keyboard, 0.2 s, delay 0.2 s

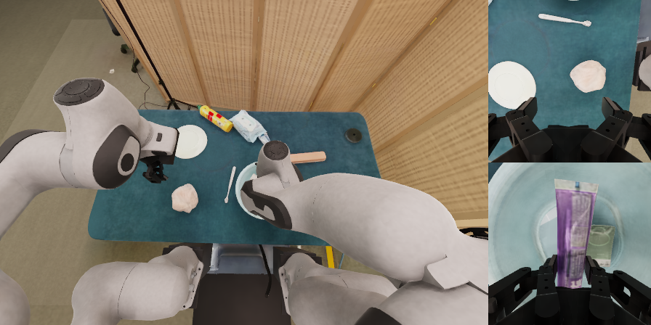R 81 761 201, -1 100 -2, -50 -2 -87, 35. L -255 533 205, -1 100 1, -5 1 -100, 85. Camera 846, -1 93 37, 100 1 0

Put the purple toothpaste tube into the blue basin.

R> f6 x35
